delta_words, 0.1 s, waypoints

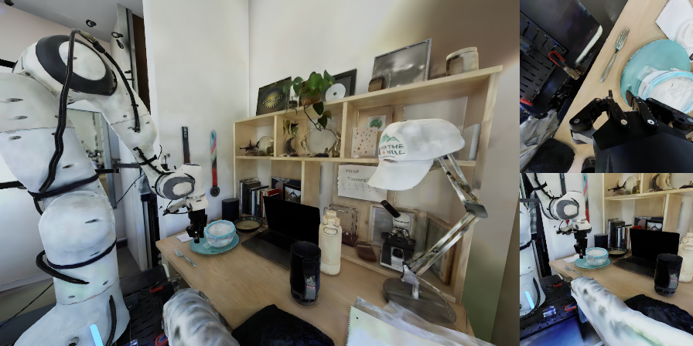R -277 387 710, 1 100 9, 17 -9 98, 36. Camera 505, 0 12 99, 100 0 0

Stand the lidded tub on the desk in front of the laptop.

R right 36 up 18 away 29 tipaway 2 ccw 17 close 1
